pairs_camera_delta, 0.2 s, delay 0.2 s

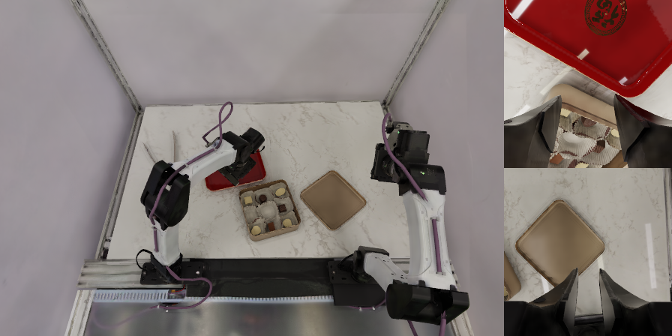R 375 8 822, 11 -19 97, 99 10 -10, 23. L -42 27 1007, -17 21 96, 65 -71 27, 57. Camera 974, -3 -51 -86

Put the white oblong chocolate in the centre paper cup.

R: position x=+0 y=+0 z=+0 rotation rx=+0.1 ry=+0.0 rz=-0.1 grip=+1 | L: position x=-87 y=-60 z=+49 rotation rx=+3.4 ry=-15.1 rz=-13.8 grip=+5
